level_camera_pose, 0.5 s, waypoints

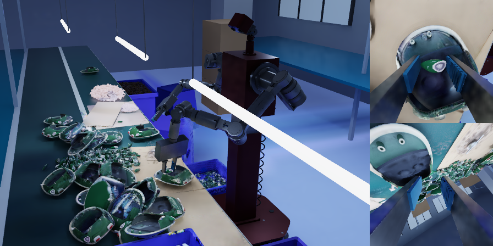R -176 743 2109, -56 56 -61, 41 -45 -79, 32. L -75 798 1569, -14 97 21, 83 -1 56, 41. Camera 858, 0 34 94, 100 0 0
R456686777444556439541455421032 L481700642486597521583499556041

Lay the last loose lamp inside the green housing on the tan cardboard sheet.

R456686777445556438541454421032 L481700642486597521583499556056
